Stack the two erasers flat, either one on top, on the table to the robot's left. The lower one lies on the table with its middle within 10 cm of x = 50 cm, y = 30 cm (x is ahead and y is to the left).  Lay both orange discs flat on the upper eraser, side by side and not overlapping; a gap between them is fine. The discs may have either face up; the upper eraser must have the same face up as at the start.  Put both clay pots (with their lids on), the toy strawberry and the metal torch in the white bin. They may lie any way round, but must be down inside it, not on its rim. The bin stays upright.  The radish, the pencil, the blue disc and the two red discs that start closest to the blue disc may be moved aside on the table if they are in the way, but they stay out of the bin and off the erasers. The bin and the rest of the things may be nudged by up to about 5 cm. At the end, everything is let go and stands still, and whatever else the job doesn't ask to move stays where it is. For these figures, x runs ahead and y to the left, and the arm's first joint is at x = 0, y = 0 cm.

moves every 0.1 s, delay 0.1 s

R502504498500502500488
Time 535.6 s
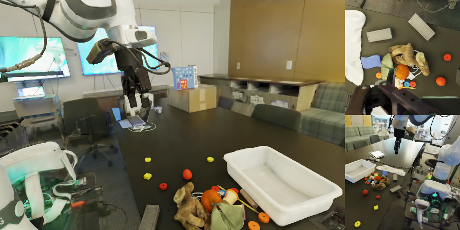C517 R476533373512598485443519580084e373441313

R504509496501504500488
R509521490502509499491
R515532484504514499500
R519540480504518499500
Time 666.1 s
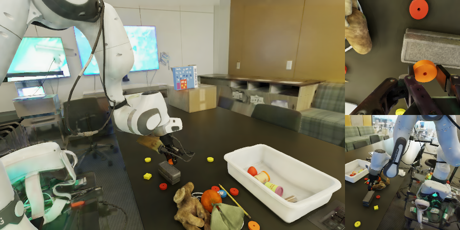C517 R495612425517597517430500571034e438462364

R483506524503498497490
R490506519503500497490
R496512517503501497490
R502515516503501497490
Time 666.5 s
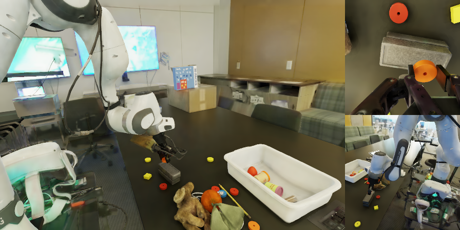C517 R487613430516597518427500568034e435462368

R505517515503501497490
R507517516503501497490
R509515516503502496490
R510511515503502496490
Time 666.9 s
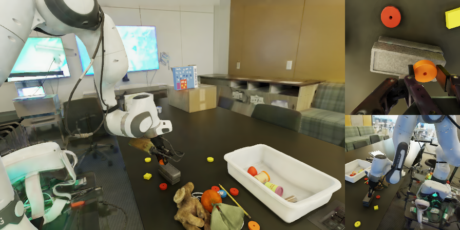C517 R484617432516597518426500567034e435465370

R512510514503502497490
R513510514503503497490
R514511513503503497490
R514512513503503497490
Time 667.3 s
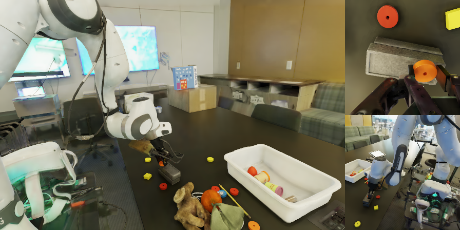C517 R484619433516597518425500567034e435467372

R514510512503503497490
R513507512503503497490
R513504512503503497490
R512503511503503497490
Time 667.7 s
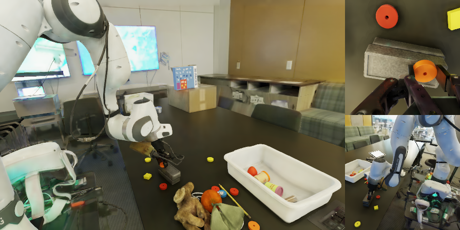C517 R484622434516597518426500567034e436469374

R512502511503503497490
R512502510503503497490
R510503508503502497490
R506503506
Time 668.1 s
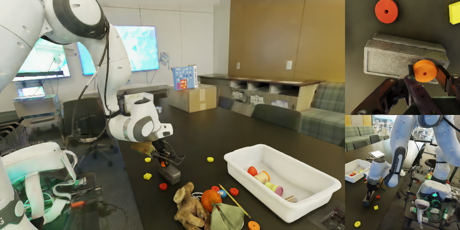C517 R486622435518597519427500568034e436470375

R503502503
hold
hold
R500498499
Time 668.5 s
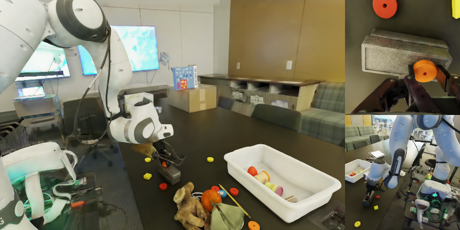C517 R487623436520596520427500569034e436471376

R499498499
R499498499
R499498499
R499498499
R499498499
R499498499
R499498499
R499498499
R499498499
R499498499
R499499498
R499499498
R498500498
R499500498
R499500498
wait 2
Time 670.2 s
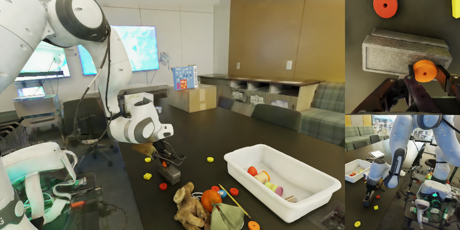C517 R487622436520596520427500569034e436471376

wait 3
R499500500
R498500499
R498500499500500500520
R499500499500500500520
R499500500500500500520
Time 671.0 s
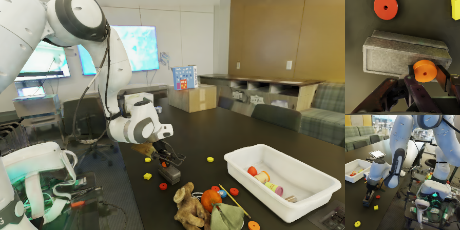C517 R487622436519596520427500569037e436471376

R499500500500500500513
hold
hold
hold
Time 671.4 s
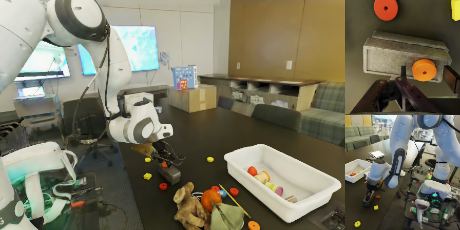C517 R487622436519596520427500569053e436471375

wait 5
R501495498
R502490495
R509484486500503501500
R516480477500506502500
R525482467500511504500
R530487462500514506500
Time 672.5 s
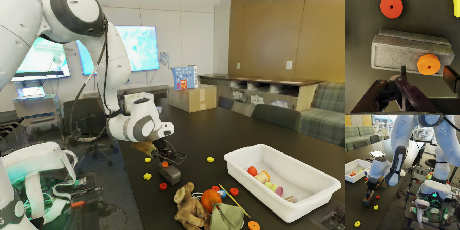C517 R490618433520596520429500571053e436468373

R527491465499514507500
R527495466499515508500
R527497468499517508500
R526498471500517508500
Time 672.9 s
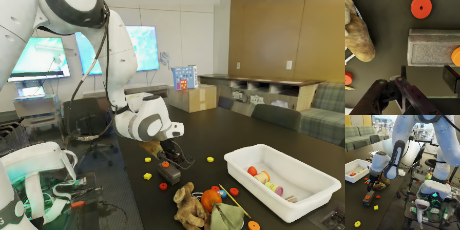C517 R500615421519597518440497580053e442465365

R529497471500518508500
R531497472500518508500
R532496474500518507500
R533496474500519507500
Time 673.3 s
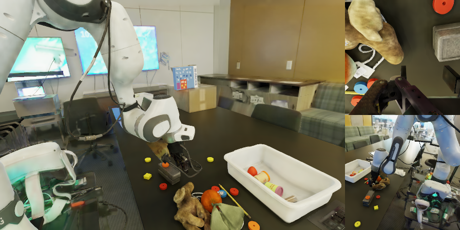C517 R507615412517597515452494588053e445464359

R533496474500520508500
R531496475500519508500
R532495475501519507500
R533495474501519507500
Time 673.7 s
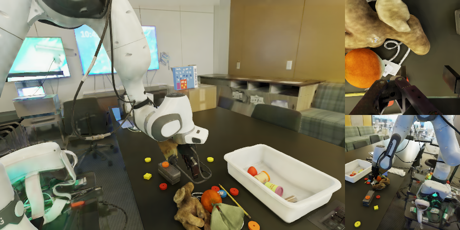C517 R518613401514598512471493595053e449463354

R532496475501519507500
R533496474500519507500
R535497473500520507500
R534498473500519507500
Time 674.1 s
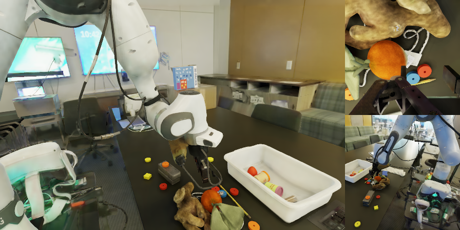C517 R528611392512599510488492599053e451463350

R536500472499520507500
R537502471499520507500
R537505474499519506500
R538511474499520506500
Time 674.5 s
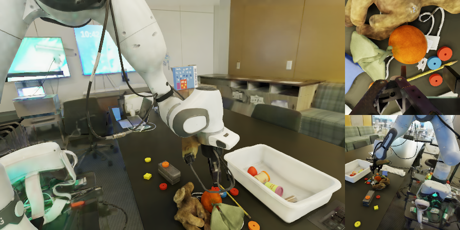C517 R537608382509599507507493600053e453464347

R538517473499520506500
R536520476499519506500
R536526476499519505500
R537530476499520505500
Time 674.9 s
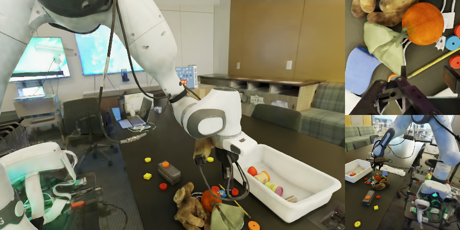C517 R545608374507600504522494597053e456467346

R535531477499519505500
R536535477499519505500
R535536479499518505500
R532535481499517505500
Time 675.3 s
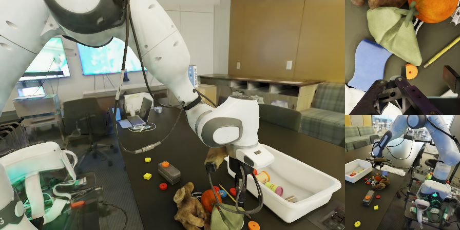C517 R555615365504600501541497591053e462475346

R525529488500513504500
R520528492500510503500
R516527495500508503500
R514526496500508503500
